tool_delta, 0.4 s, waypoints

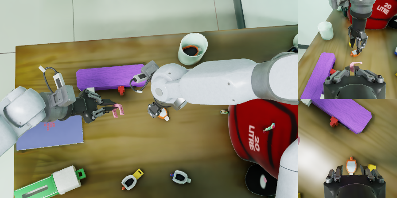R 37 1194 319, -5 100 6, 76 0 66, 50. L -99 1105 304, 68 71 20, 27 1 -96, 11. Camera 1229, 0 96 28, 100 0 0

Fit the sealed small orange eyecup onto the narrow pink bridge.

R472448484515536474501 L500500500500500500489
